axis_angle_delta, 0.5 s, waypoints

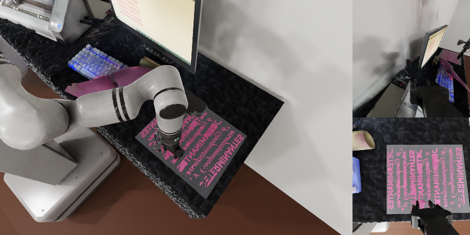R 186 -580 24, 0 1 -100, 0 -100 -1, 39. L 386 134 249, 49 -59 -64, -76 -64 0, 41. Camera 49 -715 623, 36 30 -88, 65 -76 0

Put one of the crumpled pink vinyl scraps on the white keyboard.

right position: -0.1 0.1 -1.1; rotation: 0.60 0.44 0.67 0.1; gripper: 3.9
left position: 0.0 0.0 0.0; gripper: 4.1
